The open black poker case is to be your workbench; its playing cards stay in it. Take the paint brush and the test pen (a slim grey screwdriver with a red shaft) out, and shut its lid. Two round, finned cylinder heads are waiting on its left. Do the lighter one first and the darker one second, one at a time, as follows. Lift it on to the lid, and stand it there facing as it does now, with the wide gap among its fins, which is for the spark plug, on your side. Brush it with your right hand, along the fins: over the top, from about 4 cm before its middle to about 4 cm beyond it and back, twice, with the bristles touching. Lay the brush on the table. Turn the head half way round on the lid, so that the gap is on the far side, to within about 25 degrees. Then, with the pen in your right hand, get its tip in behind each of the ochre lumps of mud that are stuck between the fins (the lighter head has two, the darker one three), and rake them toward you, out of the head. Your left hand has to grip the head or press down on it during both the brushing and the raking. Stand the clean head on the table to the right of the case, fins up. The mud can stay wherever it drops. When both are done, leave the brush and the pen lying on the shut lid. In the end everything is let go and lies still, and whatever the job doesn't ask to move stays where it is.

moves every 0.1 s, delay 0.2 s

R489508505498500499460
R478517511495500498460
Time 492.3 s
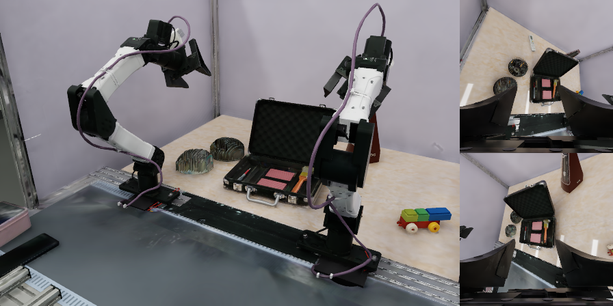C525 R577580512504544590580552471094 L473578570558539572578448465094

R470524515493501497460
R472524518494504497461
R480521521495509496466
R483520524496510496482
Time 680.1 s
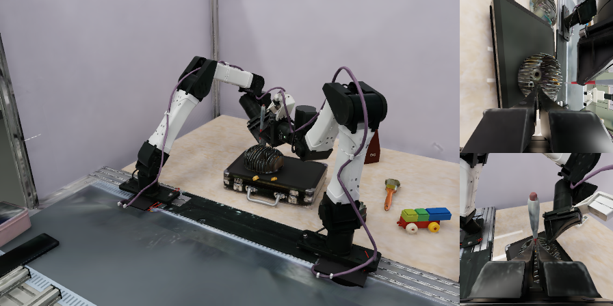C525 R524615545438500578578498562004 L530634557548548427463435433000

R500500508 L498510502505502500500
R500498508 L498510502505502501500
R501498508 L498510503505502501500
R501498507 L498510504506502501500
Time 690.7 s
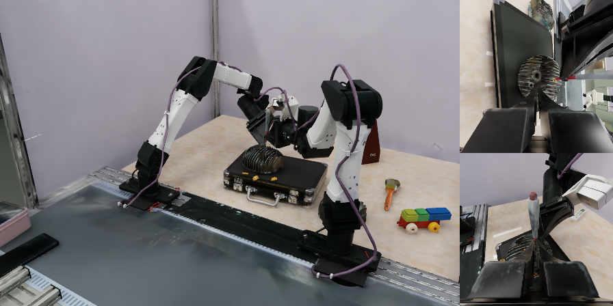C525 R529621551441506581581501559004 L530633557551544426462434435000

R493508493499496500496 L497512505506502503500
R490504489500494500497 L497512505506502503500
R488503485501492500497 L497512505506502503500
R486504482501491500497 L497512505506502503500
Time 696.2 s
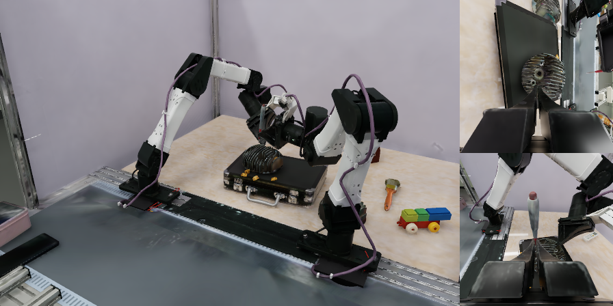C525 R525609532425490565566488574004 L530632558549554432458446427000

R545498521501522503497 L504463461492505502500
R533505517498516502497 L503463461490504504500
R523510513496510501497 L500466461488503506500
R513516509493506501496 L498475467488501506500
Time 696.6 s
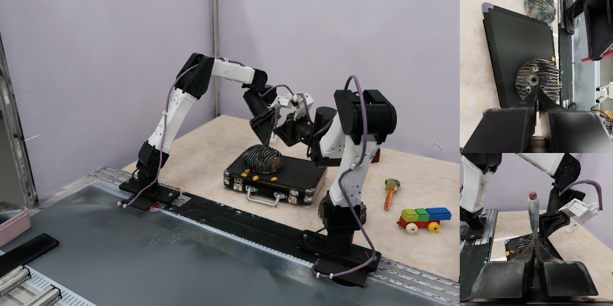C525 R536608537438488578579489561004 L533630551543556429452447430000

R509522508491504500497 L497484475489499506500
R507526508490503500497 L496490482489498505500
R507529508489503500496 L495494484489497505500
R507526507490503500497 L495493485489497504500
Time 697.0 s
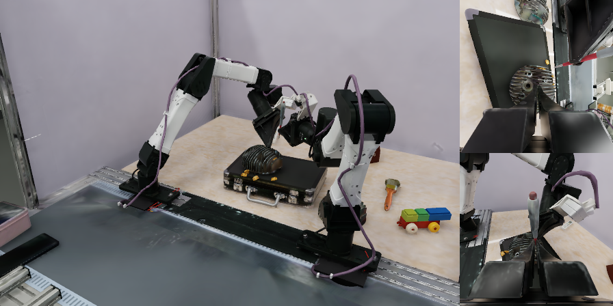C525 R538610539440489579580490559004 L533629546539556427450446432000

R506524506490503500497 L494494485489497505500
R506522505491503500497 L495491486490498505500
R506523505490503500496 L494492487490498505500
R507523506491503500496 L494492487491498505500
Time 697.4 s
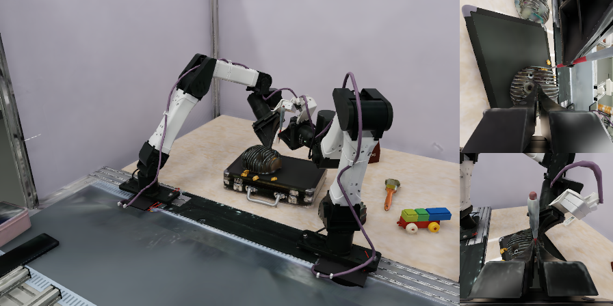C525 R538613539440493580580493559004 L533632546540554426450445433000

R507520505492503500497 L494495488491498505500
R507516505493503500497 L493497489491498506500
R506513504494503500497 L493498489491498506500
R506512504494503500496 L492497489491498506500
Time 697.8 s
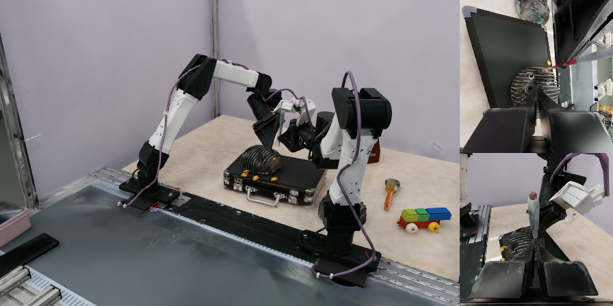C525 R538616540440496580580495559004 L534632546540554426450445433000

R506511504495503500497 L492496489491498506500
R505510504496503500497 L492494489492498506500
R504507503497502500497 L492492490492498506500
R502503502 L493488489491498505500
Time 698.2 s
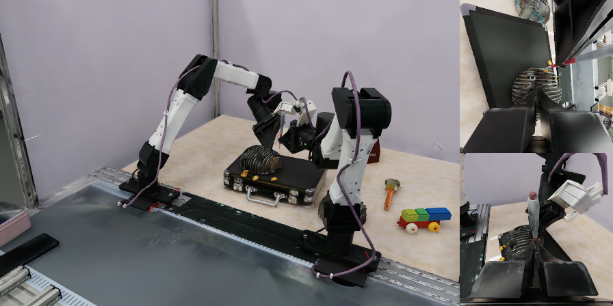C525 R540618540442498581581497558004 L533635546540554426450445433000

L494487489491498505500
R500498501 L494487490492498505500
R499497501 L494487490492498505500
R499497501 L495488491493498504500
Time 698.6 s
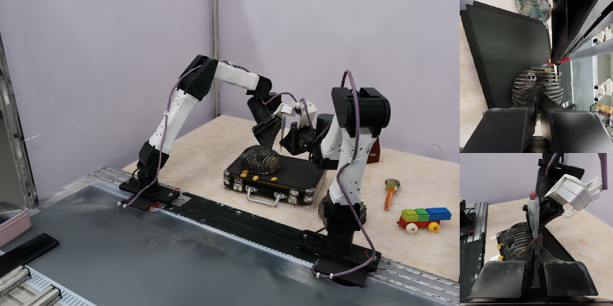C525 R540620540443500582582498557004 L533635545539554425451444434000

R499497501 L498489493494498502500
R499497501 L500490495496498500500
R499497501 L502492497
R499497501 L502494499
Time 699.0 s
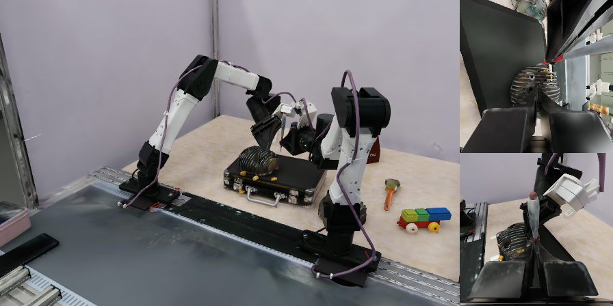C525 R540620540443500582582498557004 L531633543538551423455437436000

R499497501 L502496500
R499497501 L502496501501501497500
R499497501 L502497501501501497500
R499496501 L502497501502501497500
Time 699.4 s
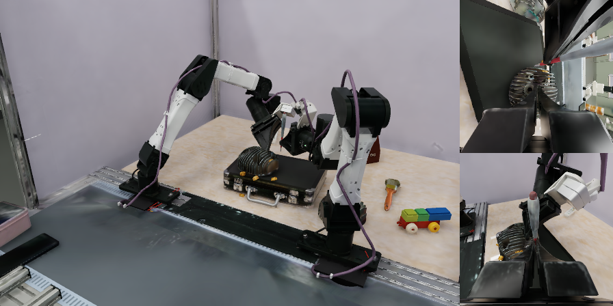C525 R540620540443501582582498557004 L531633543538550422456436437000

R500496500 L502498502502501497500
R500496501 L502498502502501497500
R500497500 L502498502502501497500
R500497500 L502498502
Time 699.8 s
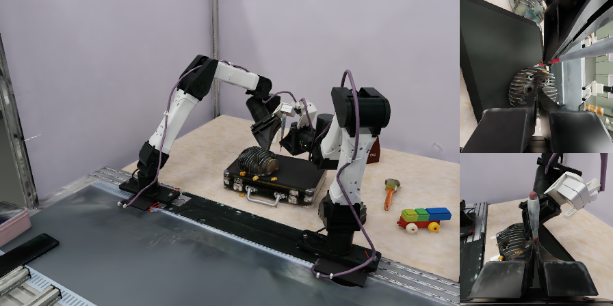C525 R540620541443500582582498557004 L531632543538550422456436437000

L502498502
L501499502
L501499502
L501500502
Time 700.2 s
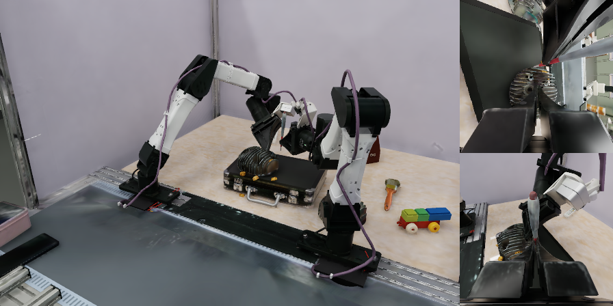C525 R540619541443500582582498557004 L531632543539549422455437437000

hold
hold
hold
hold
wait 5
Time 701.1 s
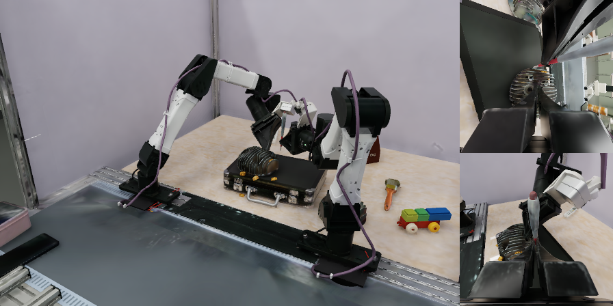C525 R540619541443500582582498557004 L532632543539549422454437437000

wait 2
R500496499501500500497 L501494501502500498500
R499490498503500500497 L500486501503500496500
R498487496504499500497 L500479501505500494500
R497487495504499500497 L500474501506500492500
R495494493502497499496 L500474501506500492500
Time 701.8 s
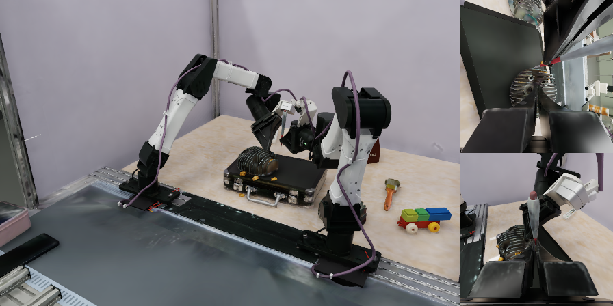C525 R540617540443498582582496557004 L532630543540550423453439436000

R493500491500496499497 L500478500505500493500
R492505490499495499497 L497488497502499498500
R491508488498494499497 L495496494500499503500
R491512487497493499497 L492502490498499506500
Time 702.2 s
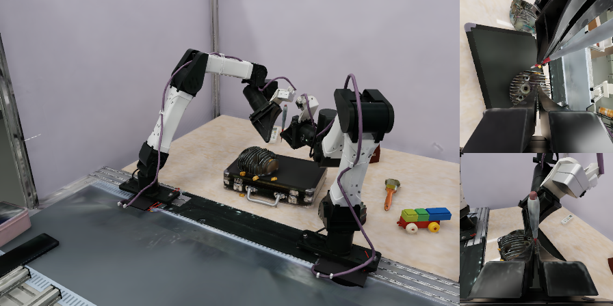C525 R540612539442493581582493557004 L532622543544550426448447433000

R490513486497492498497 L490507486497499509500
R492517488495494498497 L487509484496499511500
R493520489494495499497 L486510483496498512500
R495524492493497499497 L487511484496498511500
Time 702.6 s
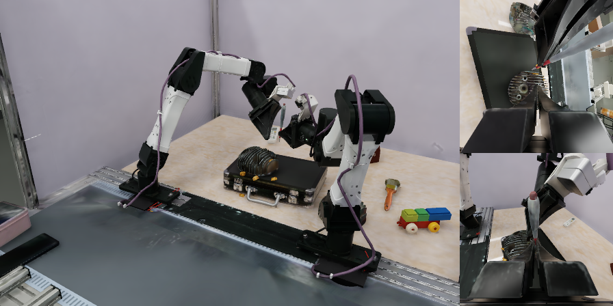C525 R538611537438492578578492562004 L531620541544551426449446433000

R497527493492498499497 L487512485496498511500
R497530494491498499497 L491517489497498509500
R498532495490499499497 L493522493498499507500
R497530495490499499497 L495520495498499506500
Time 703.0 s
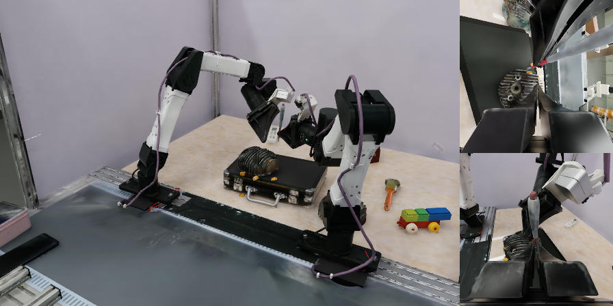C525 R537611537436492577577492563004 L528621537541552425453442434000

R497527494492499499497 L496520497499499505500
R498525494492499499497 L496519498499499504500
R498524494492499499497 L495518497498499505500
R498524494492499499497 L495518497498499505500
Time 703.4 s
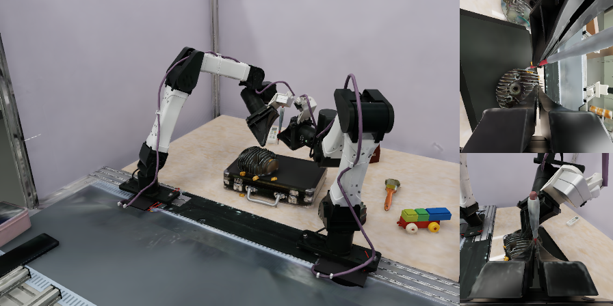C525 R537613537436494577577493563004 L528624537541553425454441433000

R498524494493499499497 L496517498498499504500
R498522494493499499497 L495518498498499505500
R499515496495499499497 L494519498498499505500
R499505498 L494519499498500505500
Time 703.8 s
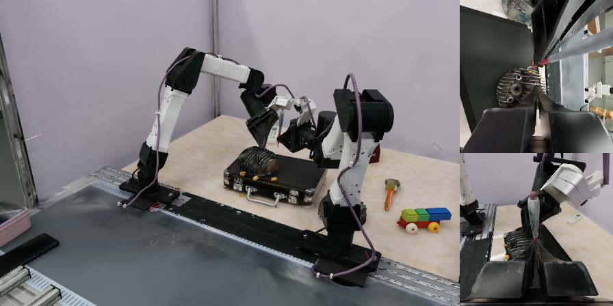C525 R537618536436498577577497564004 L528626537541553426454442433000

L494520499498500505500
R499498500 L495518498498500505500
R499498500 L495518498498500505500
R499498500 L494517497498500505500
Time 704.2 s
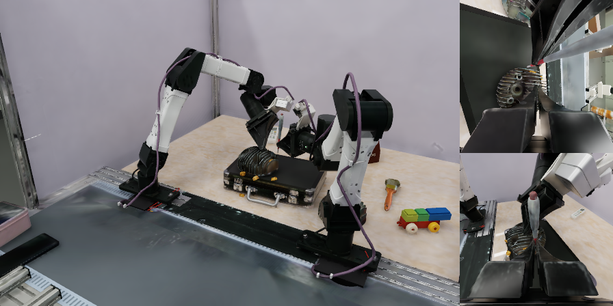C525 R537619536436500577577498564004 L528627537541553426454442433000

R499498500 L494517498498500505500
R500498500 L494517498498500505500
L494517498498500505500
L494517498498500505500
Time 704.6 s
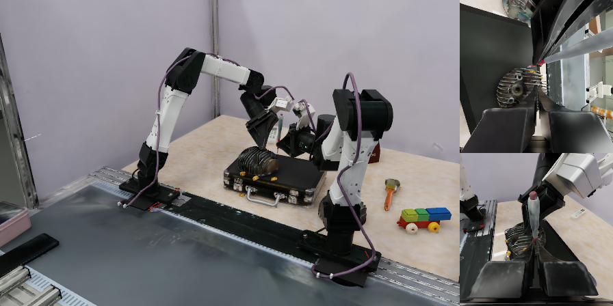C525 R537619536436500577576497564004 L528627537541552426454442433000

L495516499500500505500
R500498501 L495516501501500506500
L495515502502500506500
L495514503502500506500
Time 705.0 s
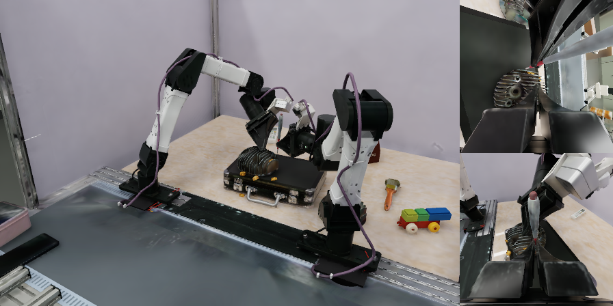C525 R537619536435500576576497565004 L528628536542549424453439436000

L495514503502500506500
L495514503502500506500
L495514502502500506500
L495514502502500506500
L495514502502500506500
L495514503502500506500
L495514503502500506500
L495514503502500506500
L495514502502500506500
R499496500502500500497 L495514502502500506500
R498495500 L495514502502500506500
R497493500503500500497 L495514503502500506500
R497491500504500500497 L495514503502500506500
R499494502503501500497 L495514503502500505500
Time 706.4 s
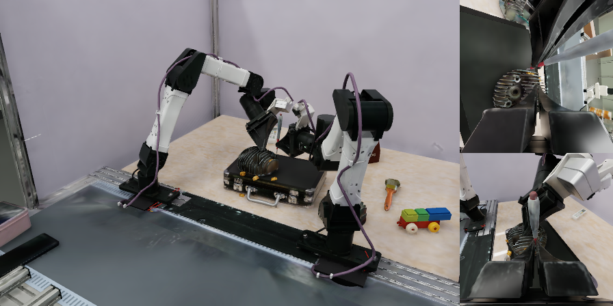C525 R536619535435500576576497565004 L528628536542549424454439436000

R501498503 L495514502502501506500
R502500504501502500497 L495514502502501505500
R502501503 L495514502503501505500
R502502503 L495514503502500506500
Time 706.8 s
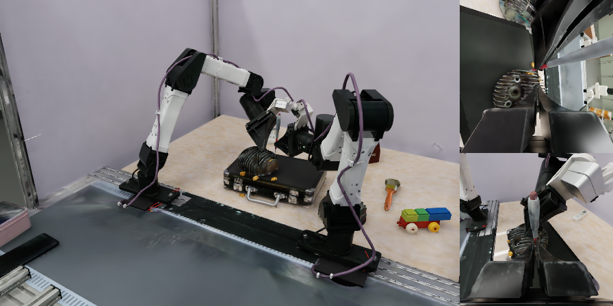C525 R535619535434499575575497566004 L528628536542549423453439436000

R502502503 L495514502502500506500
R502502503 L495514503502500506500
R502502503 L495514502502501506500
R502502503 L495514503503500505500
R501501502 L495514502502501505500
R501500502 L495514503502500506500
L495514503503501506500
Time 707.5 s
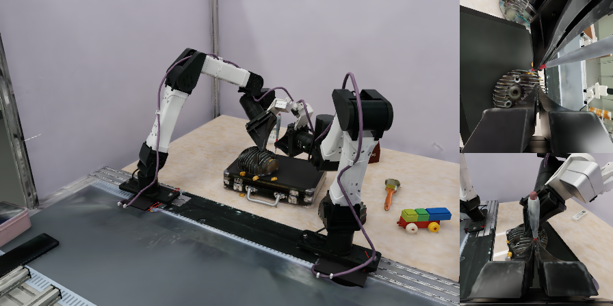C525 R535619536435500576576497565004 L528628536542548423454439436000

L495513503503501505500
L495513503503501505500
L495513503503500505500
L495513503503500505500
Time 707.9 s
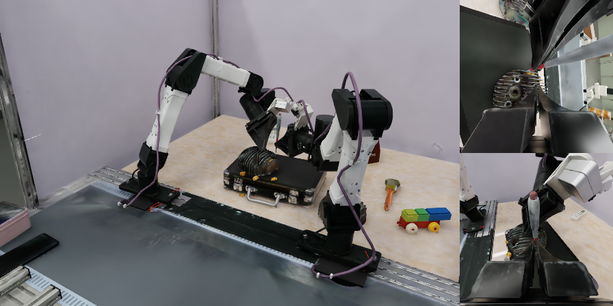C525 R536619536435499576576497565004 L528628536542548423454439436000

L495514503503501505500
R499501499 L495514503503501505500
R499501499499500500497 L495514503503501505500
R499505500498500500497 L495513503503500505500
R500508500497500500497 L495513503503500505500
R500511501496500500497 L495513503503501505500
R500513501495500500497 L495514503503501505500
R500513501495500500497 L495513503503501505500
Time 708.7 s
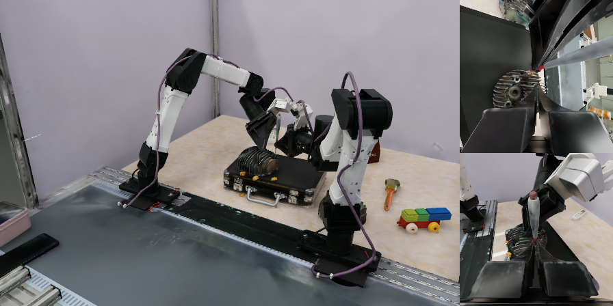C525 R535620536435500576576497565004 L528628536542548423454439436000

R500513501495500500497 L495513503503501505500
R500514501495500500497 L495513503503501505500
R500515501495500500497 L495513503503501505500
R497512498496498500497 L495513504503500505500
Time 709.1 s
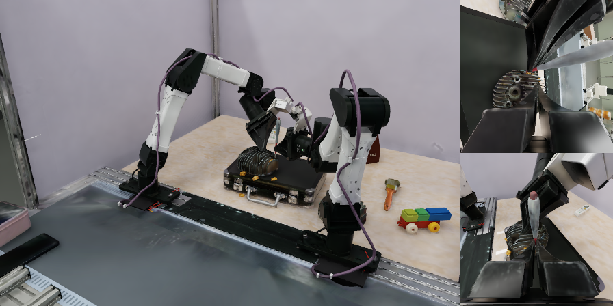C525 R535624536435504576576500565004 L528628536542548423454439436000

R494508494498496500497 L495513504503500505500
R491504491500494500497 L495513503503501505500
R489504487500493500497 L495513503503501505500
R488505485500492500497 L495513503503501505500
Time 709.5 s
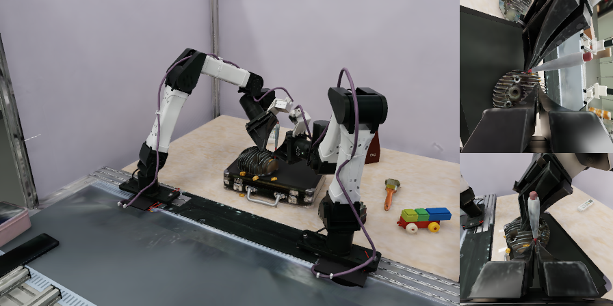C525 R535627536435506575576502565004 L528628536542548423454439436000

R487507482499491500497 L495513503503501505500
R484507479498489501497 L495513503503501505500
R482508477498488501497 L495513503503501505500
R482508476498488501497 L495513503503501505500
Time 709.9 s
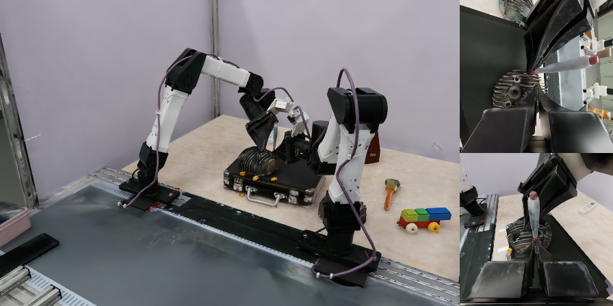C525 R533627535432506573573500568004 L527628536542548423454439436000

R480508473497486501497 L496513503503501505500
R479509471496485501497 L497513504503501504500
R477510469496484501497 L498513505504500503500
R475510466495482501497 L498513505504501503500
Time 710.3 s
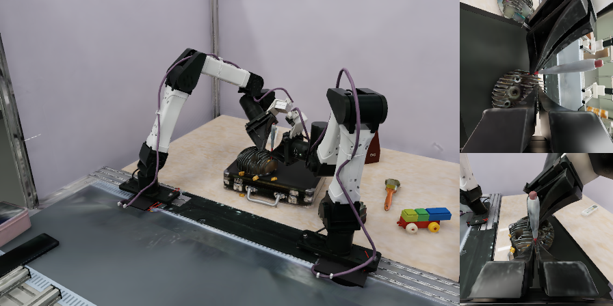C525 R532627534431505572572498570004 L527628535541549423455437436000

R473509464495481501497 L499513505504501503500
R473509464494480502497 L500512505504501502500
R474509464493481502497 L501512506505501501500
R476509465493482502496 L502512506505501500500
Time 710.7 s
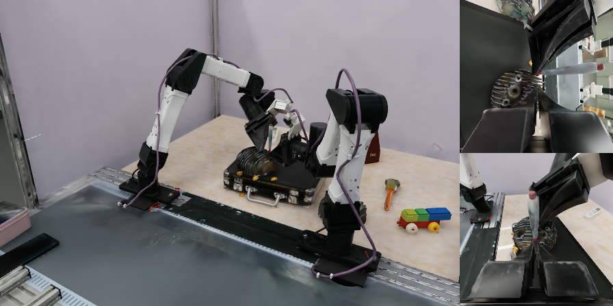C525 R529627532428504569569497572004 L526628535540549423456436437000

R478509466493483502497 L503512507505501500500
R479509466493483501497 L503513507505501500500
R480510466493483501497 L503512507505501500500
R482510468493484501496 L503512507505501500500
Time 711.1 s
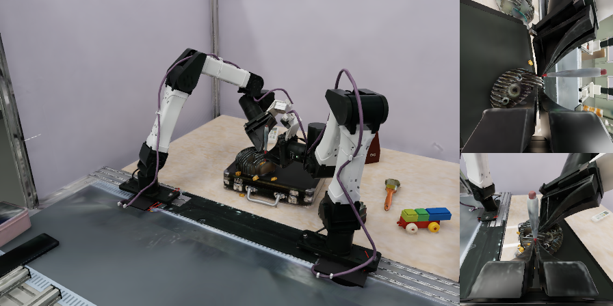C525 R526627529423504564564496577004 L525628535540549422457435437000

R484510470493486502497 L503512507505501500500
R486511472492487502497 L503512507505501500500
R487511473492488502497 L503512507505501500500
R487511473492488502497 L503512507505501500500
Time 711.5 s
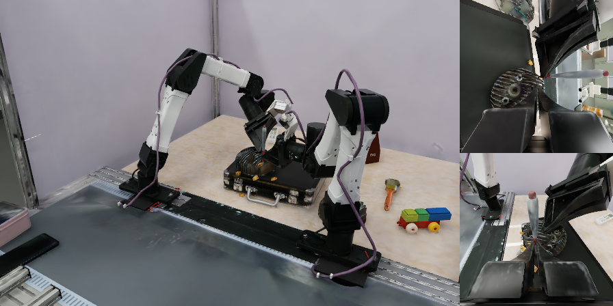C525 R524626528421504562561496579004 L525628535540549422457435437000

R487511473492488502497 L503512507505501500500
R488510475492489501497 L503512507505501500500
R495508484494493501496 L503512507505501500500
R501503497 L503512507505501500500
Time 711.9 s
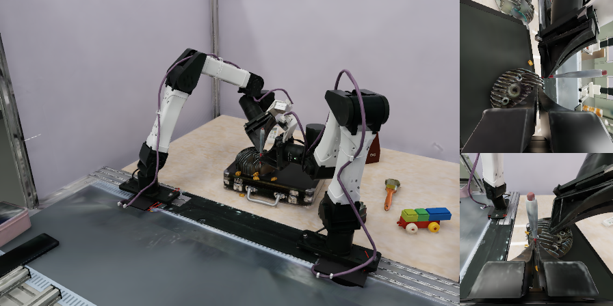C525 R520628522415505553553501585005 L525628534540549422457435437000

R504498506 L503512507505501500500
R504497508502504499496 L503512507505501500500
R504498509502504499496 L503512507505501500500
R504498508502504499496 L503512507505501500500
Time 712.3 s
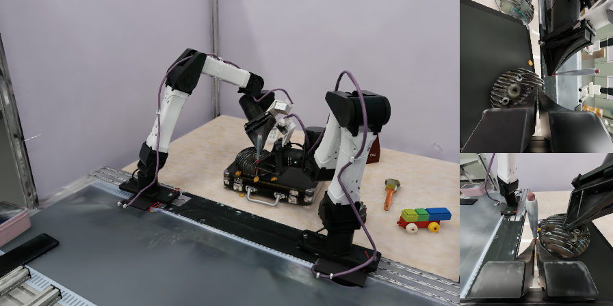C525 R519630518413506549549505587005 L525628534540549422457435437000

R504497508503503499496 L503512507505501500500
R503497507503503499496 L503512507505501500500
R503497506502502499496 L503512507505501500500
R501496505 L503512507505501500500
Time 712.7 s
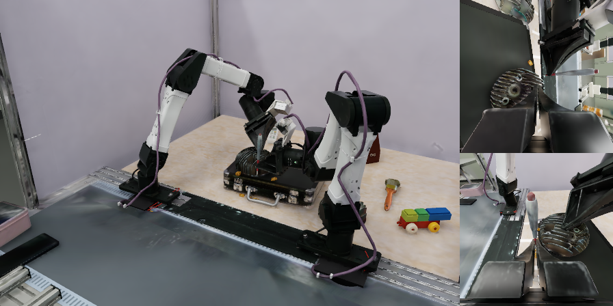C525 R520630519414507550550505586005 L525628534540549422457435437000

R500496503 L503512507505501500500
R500496502 L503512507505501500500
R500497501 L503512507505501500500
L503512507505501500500
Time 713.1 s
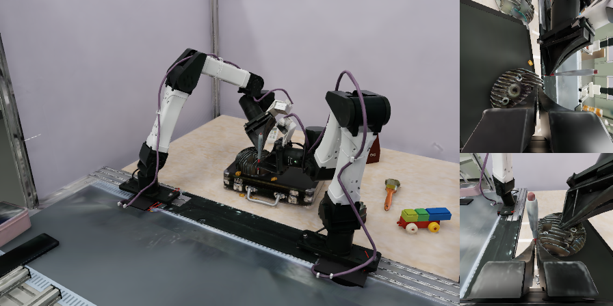C525 R520629520414507551552503586005 L525628534540549422457435437000

L503512507505501500500
L503512507505501500500
L503512507505501500500
L503512507505501500500
R499485499 L501507504505501500500
R498470498 L500502501505501500500
R498471498 L500502501505501500500
R497469496 L500494503507500497500
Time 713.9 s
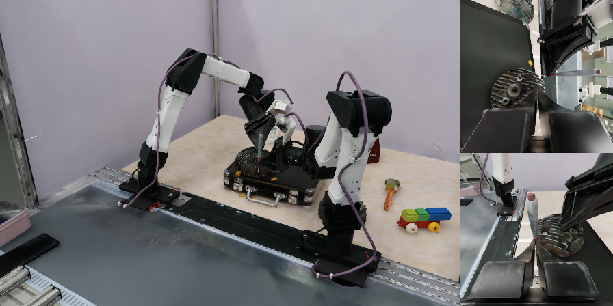C525 R520627521415507552552503585005 L525628534540549422457435437000

R497479494493500499496 L500485503509500494500
R500481494490500499496 L500477503510500491500
R501475494490501499496 L500469503510500488500
R510489497483505499496 L500462502509499486500
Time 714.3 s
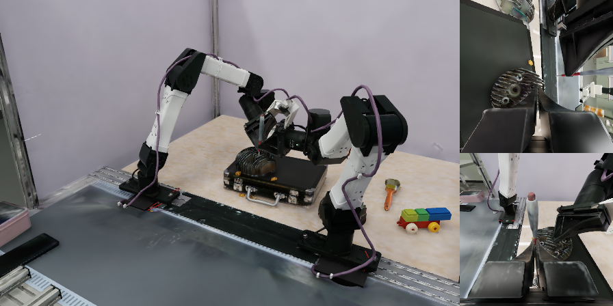C525 R521611520415503552552498585005 L525628534539552424455439435000

R517504498476508498496 L501455501506499484500
R524517500470512498496 L490451503504494487500
R528522500467514498496 L479450506501488490500
R527521499468513499496 L467454510500482495500
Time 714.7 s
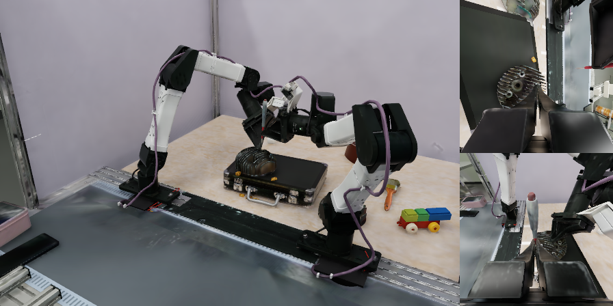C525 R525604521418509557557505582005 L524625537542559431452449428000

R526519498470513499496 L462456511498479497500
R519517497475510500496 L472461507497482497500
R518517496476510500496 L472465506496482498500
R519516497476510500496 L470467505496482499500
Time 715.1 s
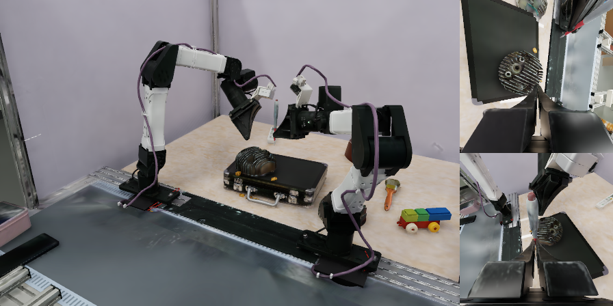C525 R534606522427524564569522569005 L512618543553563443467454418000

R518514498478509500496 L472470503495484499500
R519513499478510499496 L468467503496483499500
R519515498477510499496 L465467502496482500500
R517514497479509499496 L468471499495484500500
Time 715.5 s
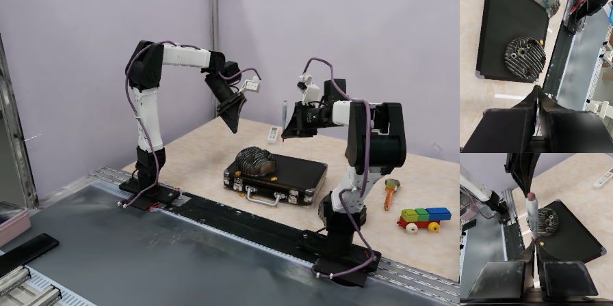C525 R540607522434536566575531558005 L504615548559567455483455412000

R518514498479510499496 L466470499495483500500
R519515498478510499496 L465471499495482500500
R516514498480509499496 L469473497494484500500
R516515498479510498496 L467473498495483500500
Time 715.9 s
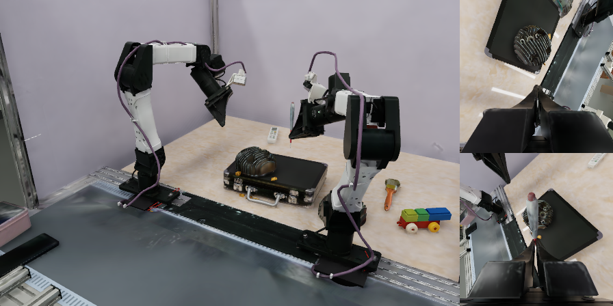C525 R546608523441548566581538545004 L493611553563571467502456410000

R515518497479511498496 L466472497496483500500
R512516497481510498496 L471473497496485499500
R512519499480511498496 L469470499498484498500
R511521499479512497497 L470468500500484498500
